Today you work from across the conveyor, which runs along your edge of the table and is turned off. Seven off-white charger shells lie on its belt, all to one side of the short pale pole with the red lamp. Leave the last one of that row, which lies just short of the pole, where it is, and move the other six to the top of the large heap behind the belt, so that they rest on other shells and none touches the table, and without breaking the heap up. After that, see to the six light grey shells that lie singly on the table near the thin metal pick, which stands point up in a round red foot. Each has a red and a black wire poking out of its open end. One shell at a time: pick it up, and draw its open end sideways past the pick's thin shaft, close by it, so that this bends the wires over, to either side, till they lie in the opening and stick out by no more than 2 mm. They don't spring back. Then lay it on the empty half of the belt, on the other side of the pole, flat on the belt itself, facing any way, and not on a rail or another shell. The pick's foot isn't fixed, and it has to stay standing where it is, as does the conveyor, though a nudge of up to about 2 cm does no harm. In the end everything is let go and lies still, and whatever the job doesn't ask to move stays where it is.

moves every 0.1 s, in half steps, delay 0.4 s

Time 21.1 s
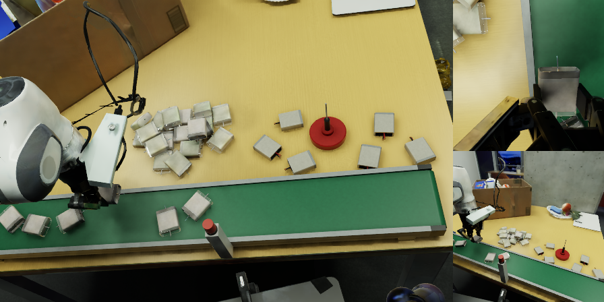C557 R396689355497600501484501401041e406550266

R538562610498526495490
R516570571498516495490
R499568540498510495490
R488546521497508497490
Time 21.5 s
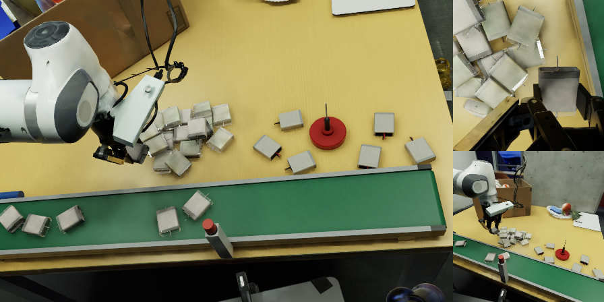C557 R408689374497600501462500407041e409557275

R485522514497506497490
R487504513
R490496509
R494494506
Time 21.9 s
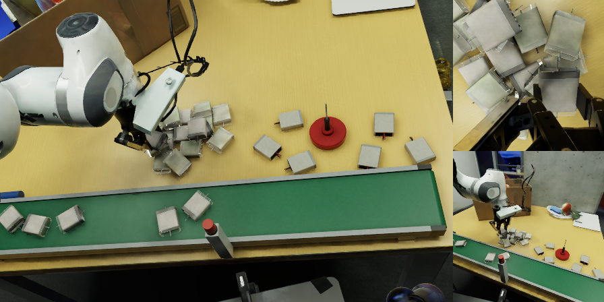C557 R413699384499600500456500410041e410569283

R495496502498506499490
R497498503
hold
hold
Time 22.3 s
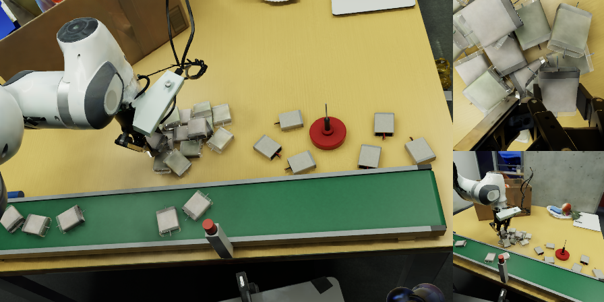C557 R412700385499600501456500410041e409572284

R504502499
R504502499
R504500499
hold
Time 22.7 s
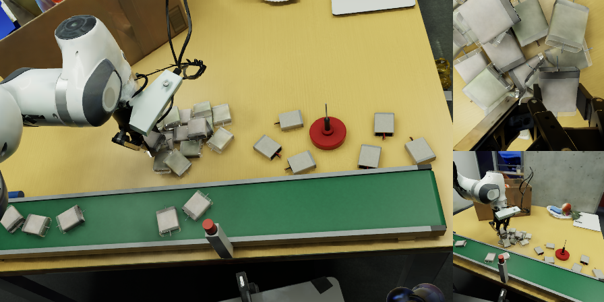C557 R411699386499600500454499411041e409572284

hold
hold
hold
R500508500
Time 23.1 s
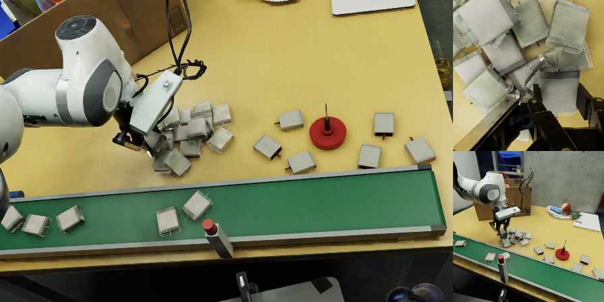C557 R411700386499600500454500411041e409573284

R500520500
R500520500500500500514
R499516502500500500509
R499510504502500501509
R496504505
R496502505
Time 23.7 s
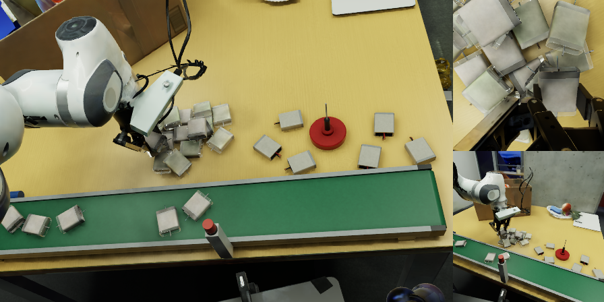C557 R412701385500600499454499411041e409573284

R496502505
R497502503
R497504503
R497504501
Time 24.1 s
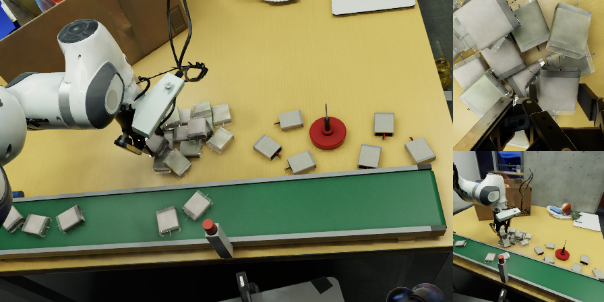C557 R412702386501600499454500411049e409574285

R497504501
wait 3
R497476497
R497452497
R475432475499490502515
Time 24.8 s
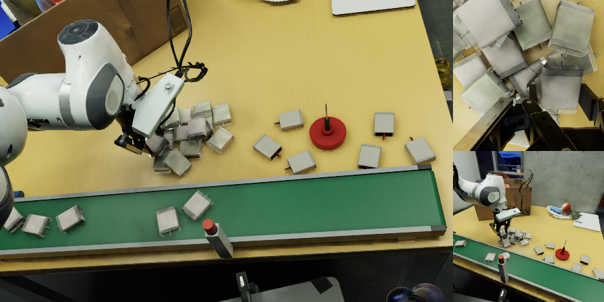C557 R412702386500600500454500411049e409574285

R455416453498480499515
R425428411496456499512
R401444375495436496500
R390464352495416496500
R387478343497406497500
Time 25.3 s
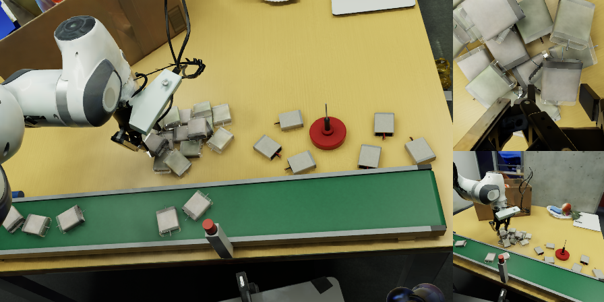C557 R409697387499600502455501411061e408571282

R391484342497400497500
R396484346499400497500
R409484359499410497500
R419484371498422499500
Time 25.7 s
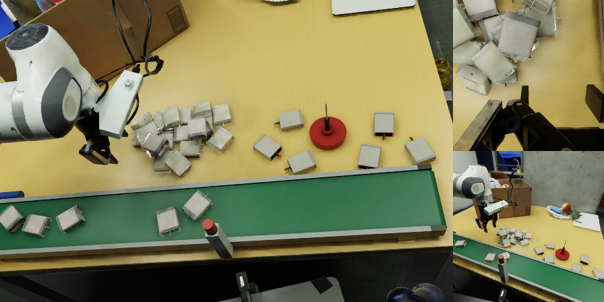C557 R391693373499600501488501401064e404562274

R446494399498442499500
R469502424498458499500
R495502452499472497500
R512496470499482497500
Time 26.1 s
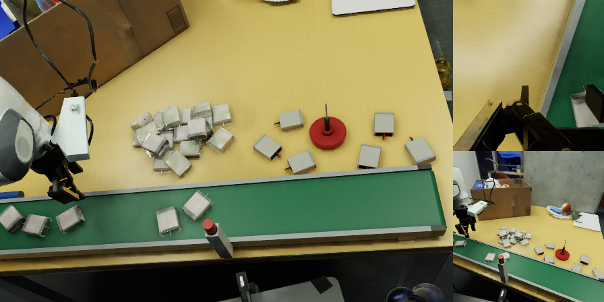C557 R374693356500600500528500404064e400556267

R518490483501488498500
R518488485501492498500
R517488487501492498500
R516486484499492497500
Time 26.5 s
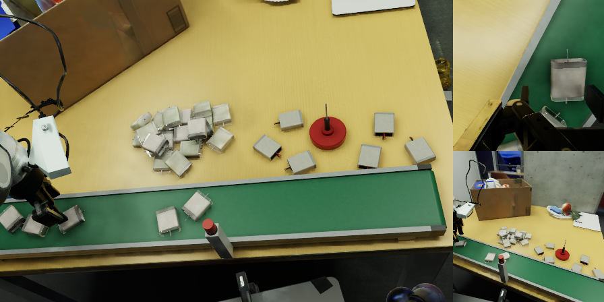C557 R366695346499600500545500411064e399553263

R513486486499494497500
R510488491
R506492494
R505498498
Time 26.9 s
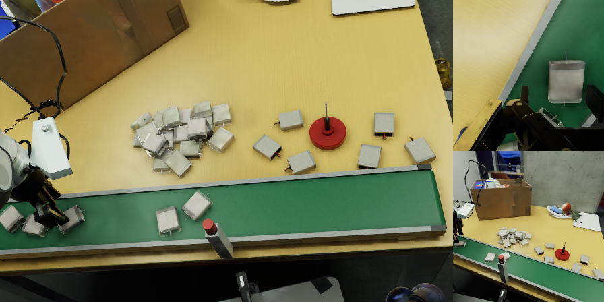C557 R367695345499600500547500412064e399553263

hold
R500504500
R497504501
R497504501
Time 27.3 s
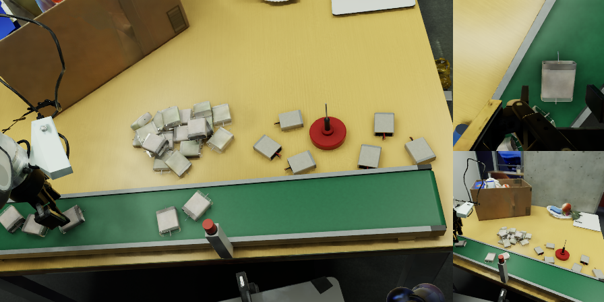C557 R368693344500600500549500413064e400551262

R499504502
R499504502
R501504503
R499504502
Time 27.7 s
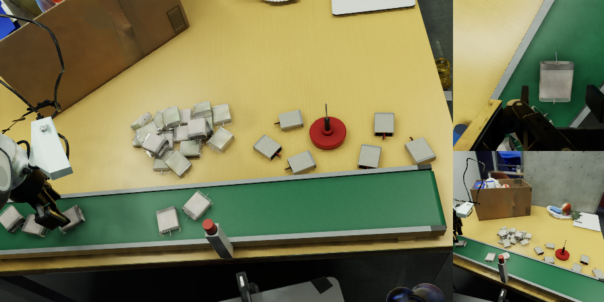C557 R368693344500600500549500413064e400551262

R499504504
R497504503
R497504503
R496502505
R496502505
R496500505
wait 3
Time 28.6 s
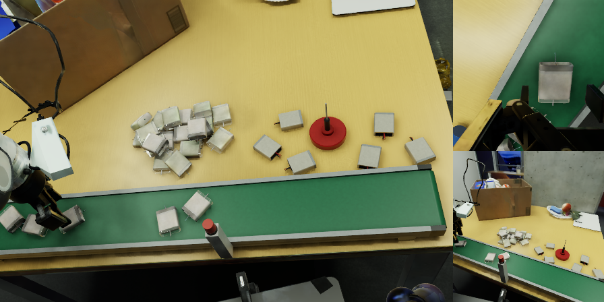C557 R368693344500600499549499413064e400551262

hold
hold
R501520496500504500500
R503542492500506500500
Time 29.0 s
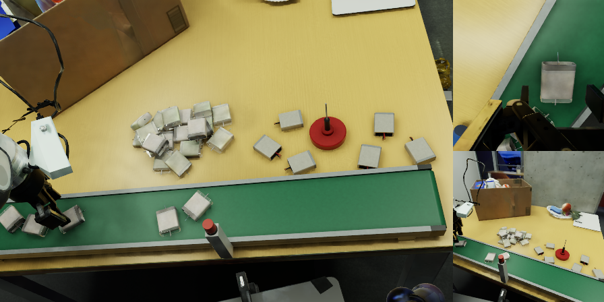C557 R368693344500600499549499413064e399552262

R501554490
R499560491
R492544497
R491526501504502506500
R490510505504502506500
R489500507504502506500
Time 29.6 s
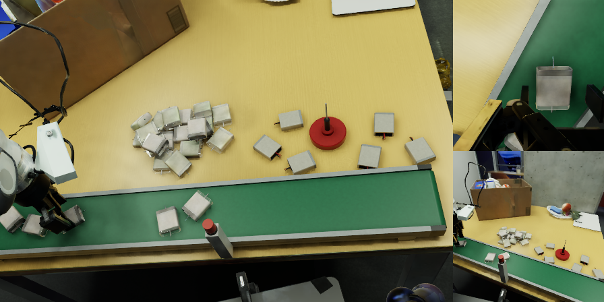C557 R370699342502600498547497412064e398554263

R492498506502500505500
R492498506502500505500
R495500502
hold
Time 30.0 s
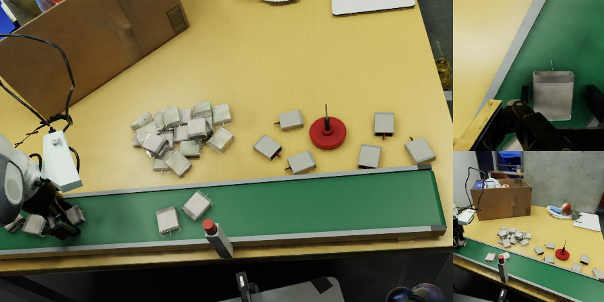C557 R370702342502600498547498412064e397556264

hold
hold
R499498496
R501498496
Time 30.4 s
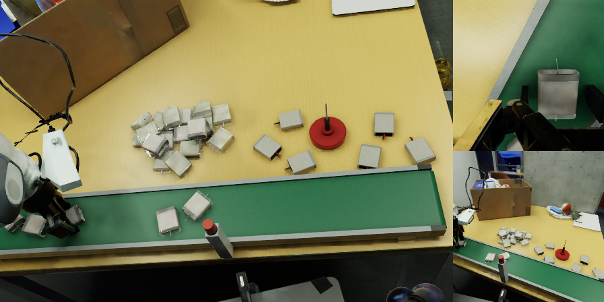C557 R369702343501600500546499411064e397556264

R501498496
R501498498
R503498499
R503498499
R503498497500500500460
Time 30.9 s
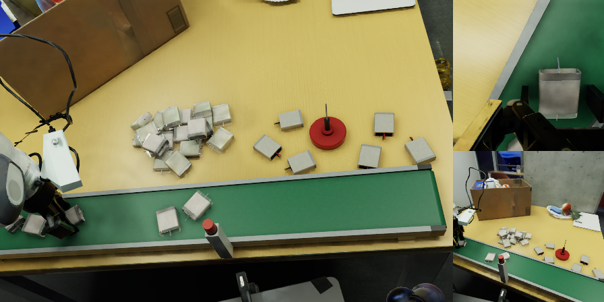C557 R368702343500600500547500412064e397556265

R503498497500500500460
R503498497500502500460
R503498499500502500460
R501498498500500500460
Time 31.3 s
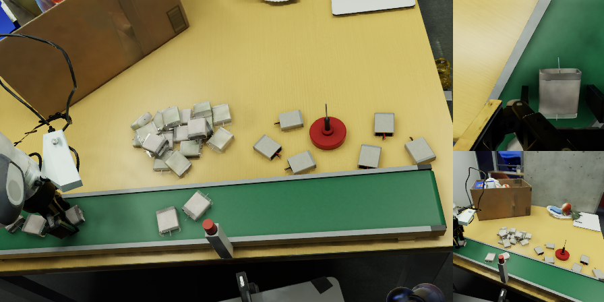C557 R368702343500600500547500412061e397556265

R501498498500500500460
R500498500500500500460
hold
hold
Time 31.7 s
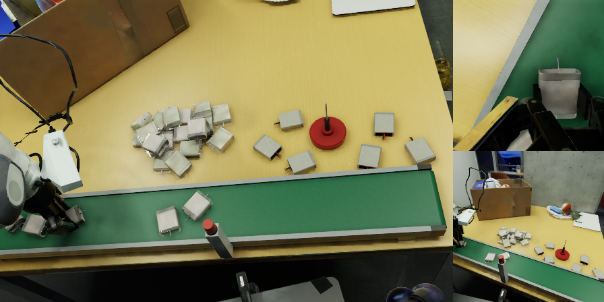C557 R368702343500600499547500412041e397556264

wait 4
R502476501
R503452503
R524432527500506500490
R547420548499510497490
R578438580497520497490
R599460606497528497490
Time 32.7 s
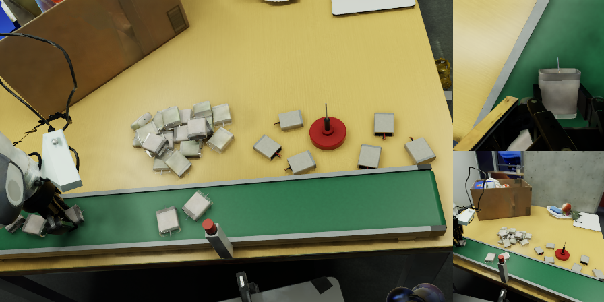C557 R368701343499600500547500412041e399554264

R611482627495538496490
R613500638495544496490
R608512647495550496490
R599520650497552497490
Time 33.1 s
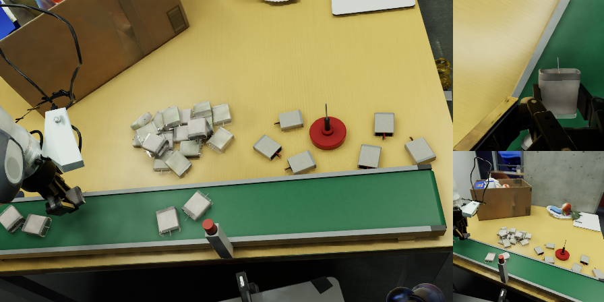C557 R377690353498600501540502408041e403552265

R594524652497550497490
R591526654498550495490
R589532653498546495490
R589536653497540497490
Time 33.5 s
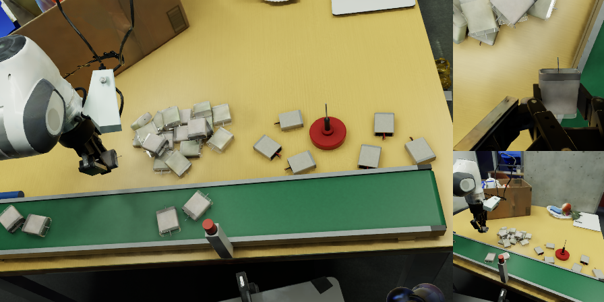C557 R396687372498600501519501402041e409556274

R569558627497530497490
R550578602495520496490
R518588565496512494490
R491588537497506497490
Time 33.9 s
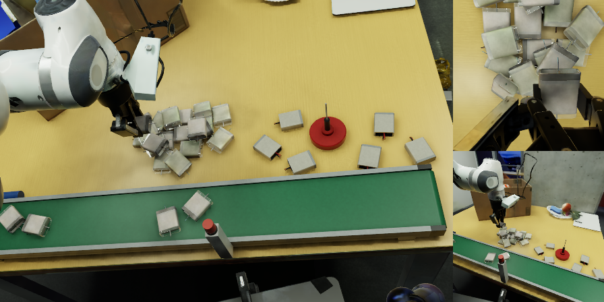C557 R413687392498600501496501400041e415568284

R476568521
R473544512
R477524511
R482514509
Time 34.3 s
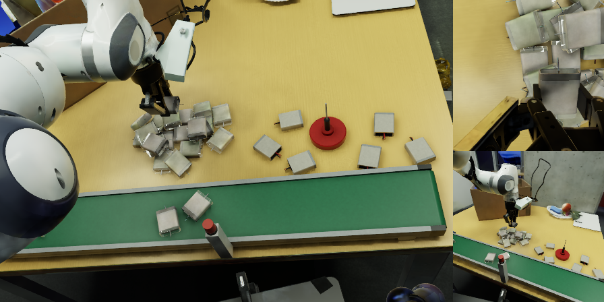C557 R422695403499600501488501401041e421581292

R485514506
R489516502496504499490
R491516501
R492514504
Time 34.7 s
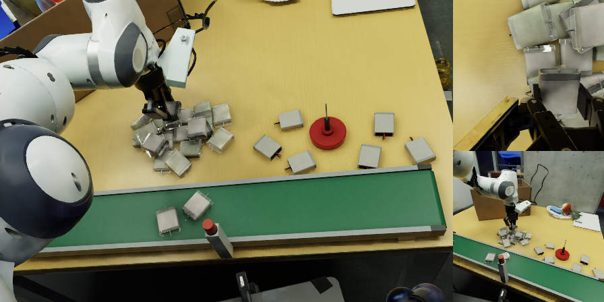C557 R420699404499600501489501401041e421587293

R495506502
R499500504
R502496501
R503494499
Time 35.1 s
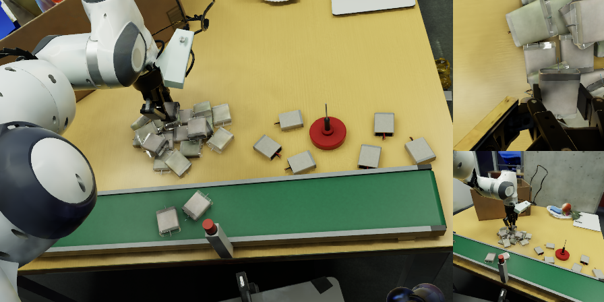C557 R419701404499600500487500401041e421588294

R503496497
R503498497
R501498496
R501498496
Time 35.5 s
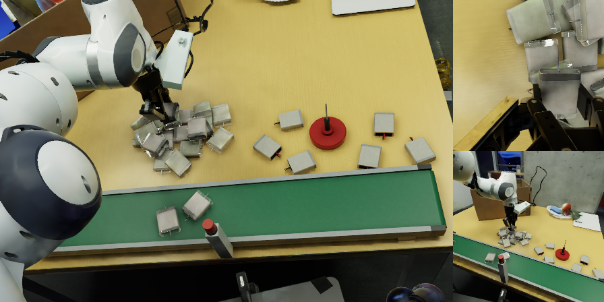C557 R419701405499600500487500401041e421590294

R501498496
R501498496
R501498496
R501508496
R501518496
R501518496500500500514
R501518498500500500508
R500514500500500500508
R499510502
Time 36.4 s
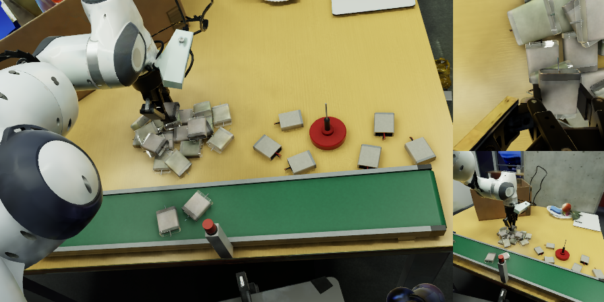C557 R419701405500600500487500401041e421590294

R496482501
R494456500
R468432476502502501516
R443416451500504500516
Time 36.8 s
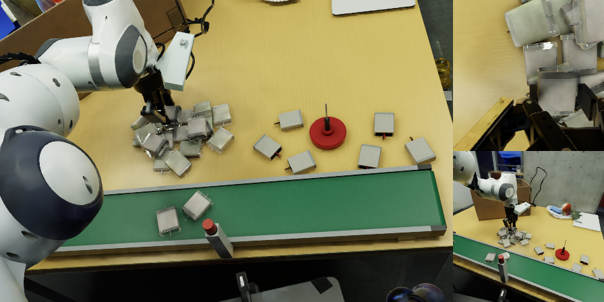C557 R419702404500600499487499401048e421590294

R406430409498506499512
R383450378499508497500
R371472359501510498500
R372488349501512496500
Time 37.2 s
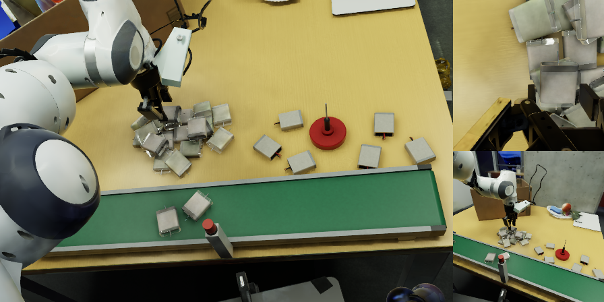C557 R416697405499600500487500401061e419586292

R378492349501514498500
R385490353503514499500
R388486358503516499500
R388484363504516501500
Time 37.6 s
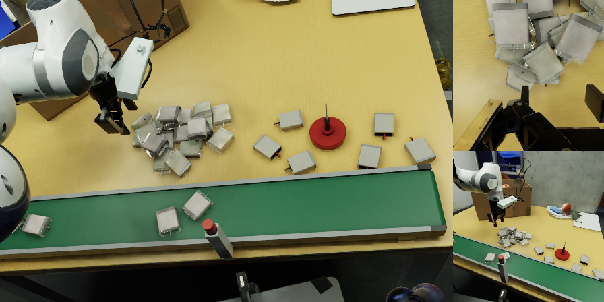C557 R398692392499600499485499401064e410575285

R387482366504516501500
R386484370504516501500
R391486378506514502500
R398490389506512502500
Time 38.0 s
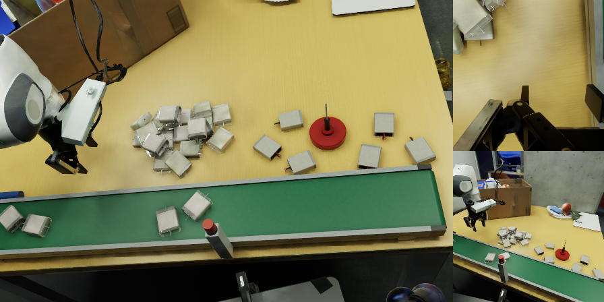C557 R374692369501600498479498402064e398565272

R427500416506510502500
R450510441505510504500
R482506473503508503500
R500502494503508503500
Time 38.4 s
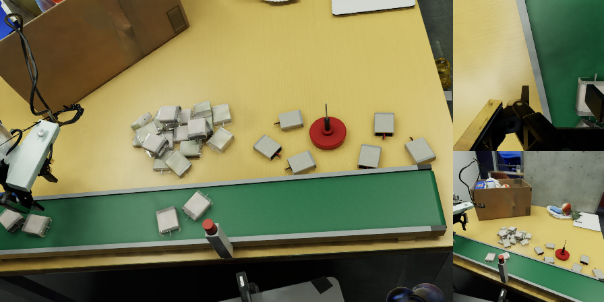C557 R354692349501600498475498403064e391560261

R506496506503506503500
R508496509505506504500
R506496508505506504500
R506496508505506504500
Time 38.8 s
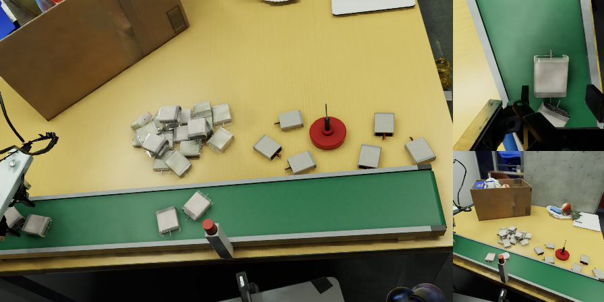C557 R347694341502600498473499404064e387559256

R504494506503504503500
R503494503
R500494500
R499494497
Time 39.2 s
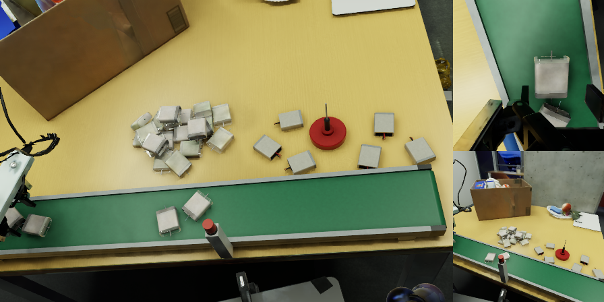C557 R347694342501600499472499404064e387559256

R499496496
R499498496
hold
hold
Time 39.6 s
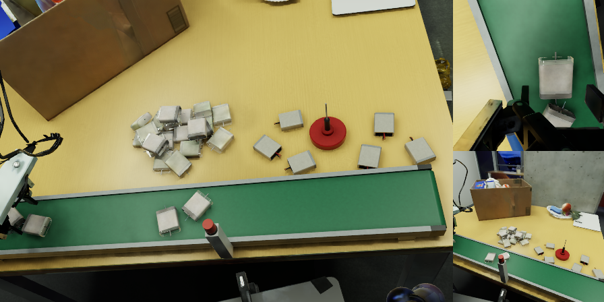C557 R348694343500600500470500405064e388559255

hold
hold
hold
hold
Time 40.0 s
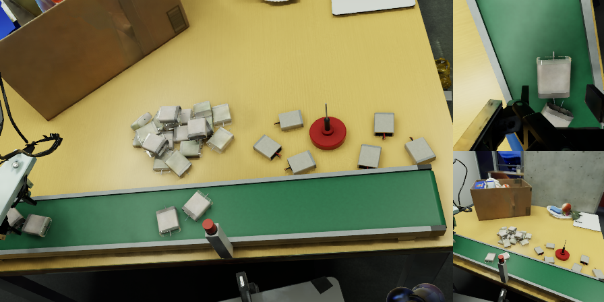C557 R348693342500600500470500404064e388558255

R502522501500496500500
R504544499500492500500
R505556498500492500500
R503566497500494500500
R500554500
R496538505
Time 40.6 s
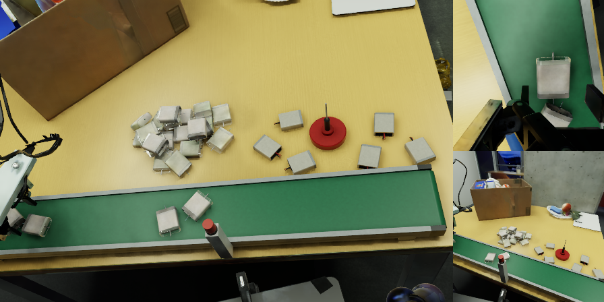C557 R348694342500600500471500404064e388559255

R495522509
R492514510
R490510509
R490510509
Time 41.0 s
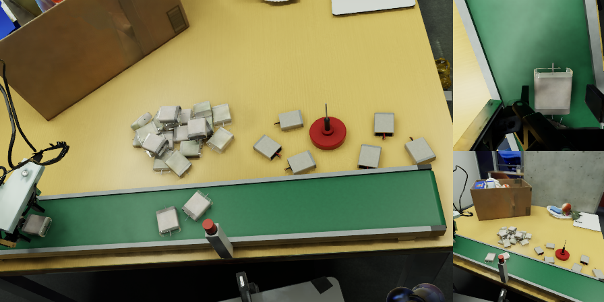C557 R350701340501600501473501404064e386561256

R490510509
R493508508
R496508507
R497506503
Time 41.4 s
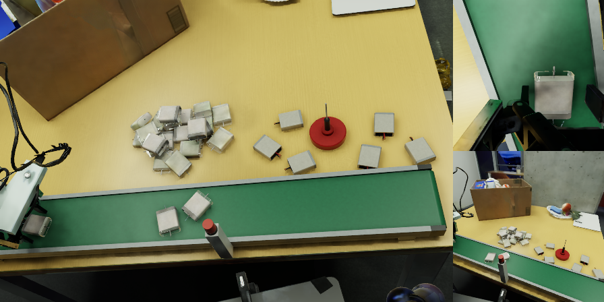C557 R349701340501600500473501404064e386562256

R498504499
hold
hold
hold
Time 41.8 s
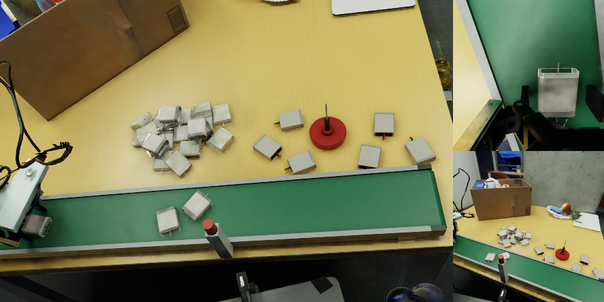C557 R349702342500600500474500403064e386563258

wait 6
R501498498500500500460
R501498498500500500460
R501498498500500500460
R501498498500500500460
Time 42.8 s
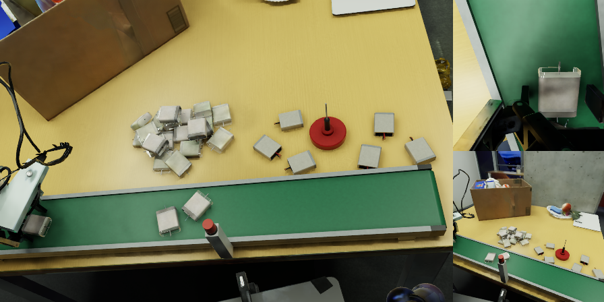C557 R348703342500600500474500403064e386563258

R501498498500500500460
R501498498500500500460
R503498499500500500460
hold
